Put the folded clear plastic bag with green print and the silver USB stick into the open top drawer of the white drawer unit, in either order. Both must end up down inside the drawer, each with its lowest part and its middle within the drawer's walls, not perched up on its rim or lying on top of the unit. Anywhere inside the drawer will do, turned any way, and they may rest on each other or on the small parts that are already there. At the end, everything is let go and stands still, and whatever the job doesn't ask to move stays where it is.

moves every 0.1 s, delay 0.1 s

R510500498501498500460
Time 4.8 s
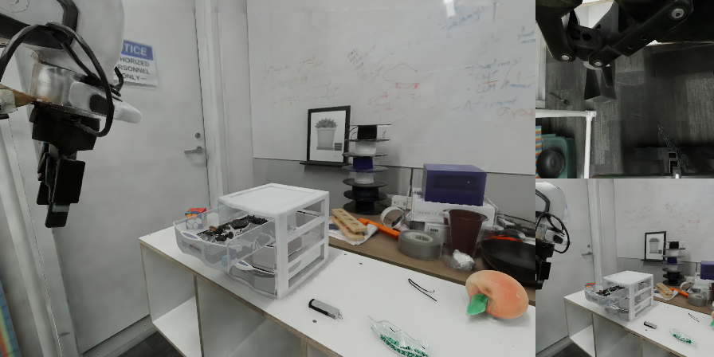C510 R414532339468594491427481566088e387418247

R520499497501496500460
R537498494502492499463
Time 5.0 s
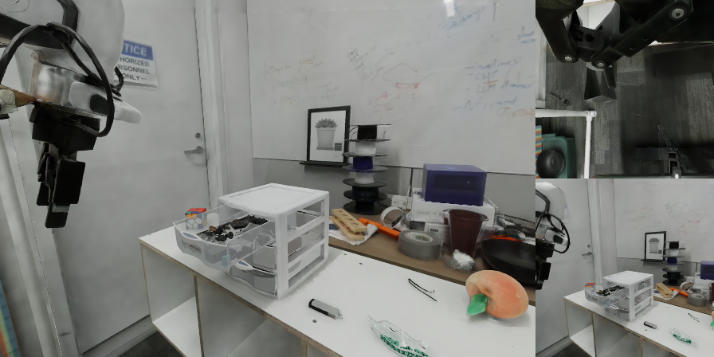C510 R415532339468594492427481565075e387418247

R550498493503488498473
R565496492504483498484
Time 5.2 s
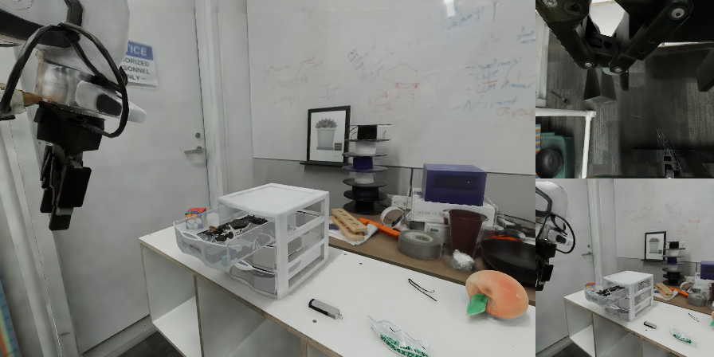C510 R420532337469595492423481561054e388418247

R574495492505479498494
R581494491506474498500
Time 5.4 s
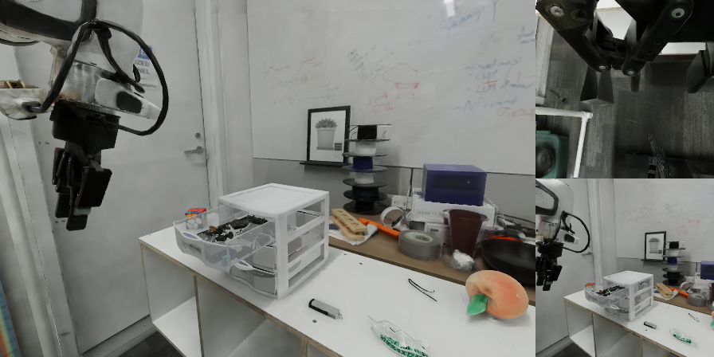C510 R427532336471595492419480556048e389418248

R585494491506470498500
R586494490507466498500
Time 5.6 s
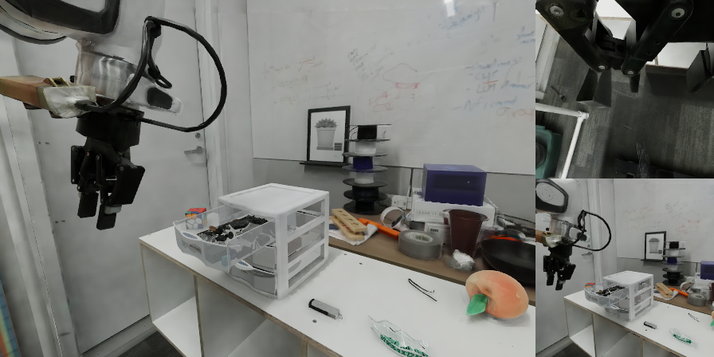C510 R442531334474596493411479540048e393418250

R586494490507464497500
R585495491507463497500
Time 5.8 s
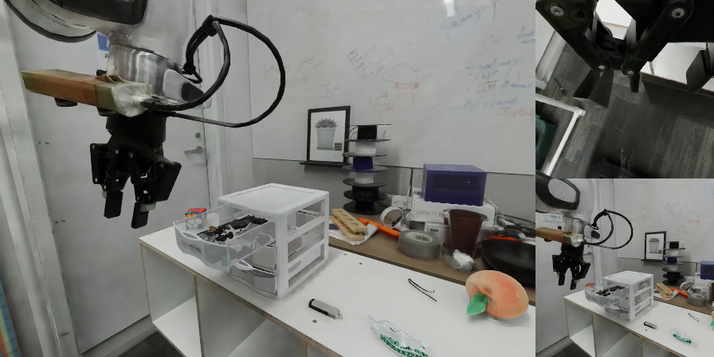C510 R454530332477597493405479523048e396418253

R585496493508462497500
R586500496508462497500
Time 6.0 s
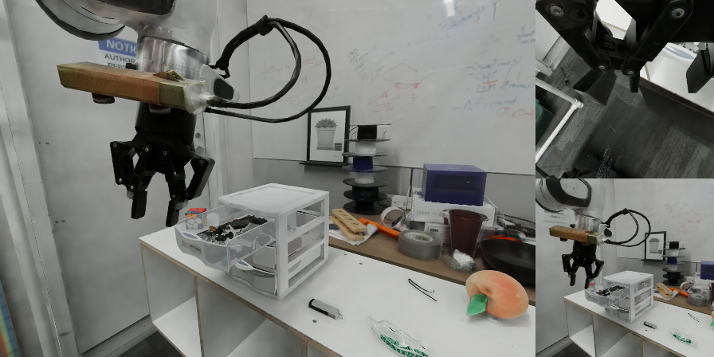C510 R465530330480598494402480504048e399419255

R587503499508462496500
R588509504508462496500
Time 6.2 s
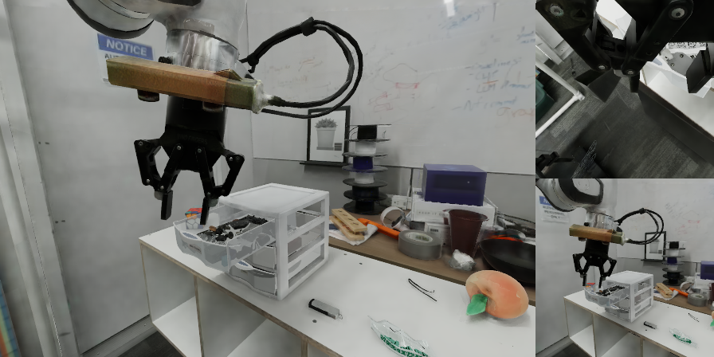C510 R477530329483598495403482485048e404420258

R588513508508462496500
R587520515508463496500
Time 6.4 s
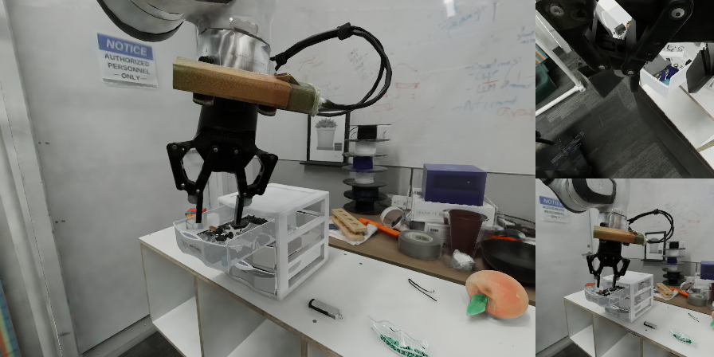C510 R488531329486599497407486466048e409422262

R586526521509464496500
R581535529509466497500
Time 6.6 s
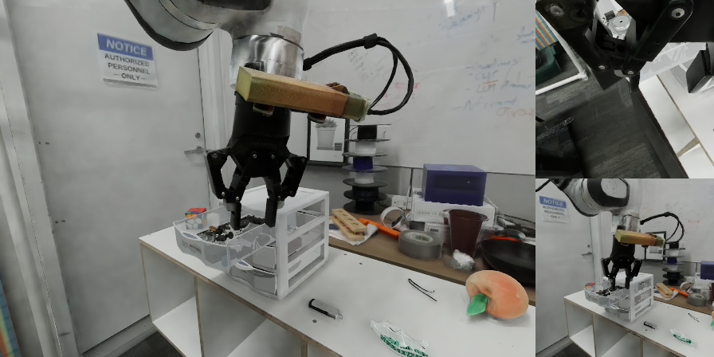C510 R500534330489599498415490449048e415426267

R577541534509468498500
R567551536508471499500
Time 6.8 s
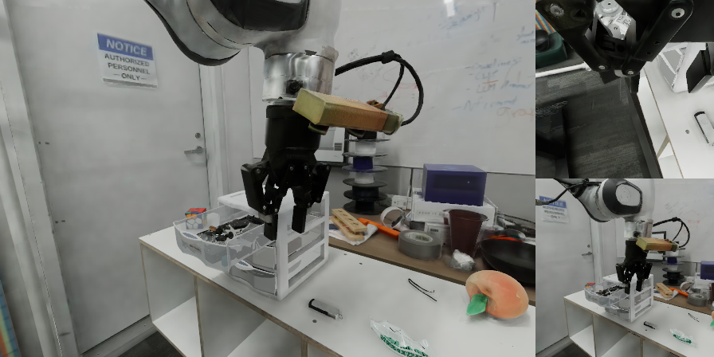C510 R510540333491600501424493435048e422430272

R559558536508474499500
R545561532506481499500
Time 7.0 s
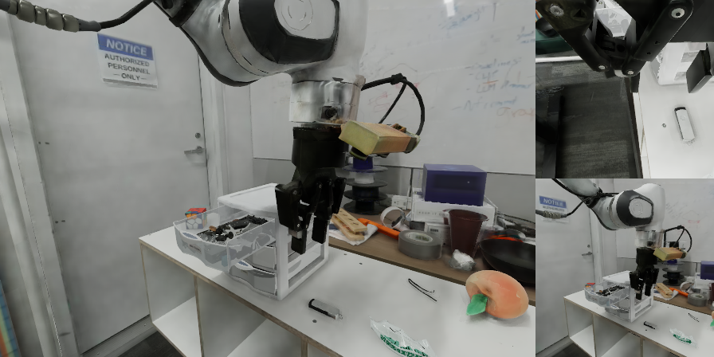C510 R518548337491600502434496425048e429436277

R534561527505487500500
R522552521504492500500
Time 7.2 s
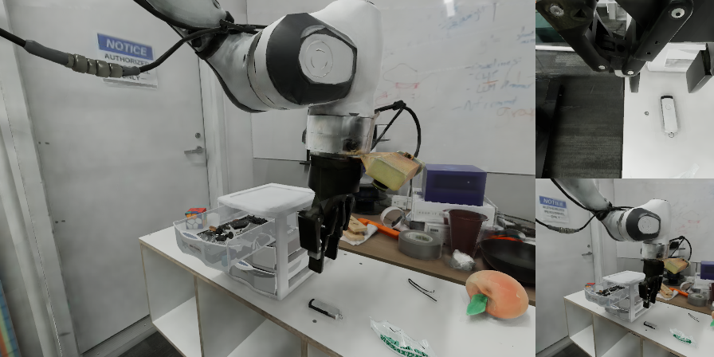C510 R522555339492600503439497421048e433441280

R515544518504496500500
R511531514503498500500
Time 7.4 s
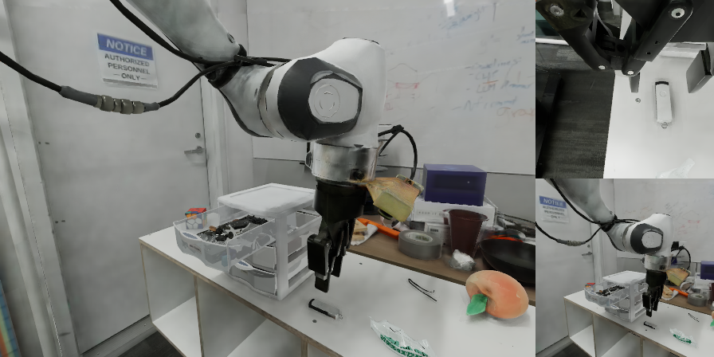C510 R524564342492600503442498419048e437446283

R508522511503499500500
R507510509503499501500
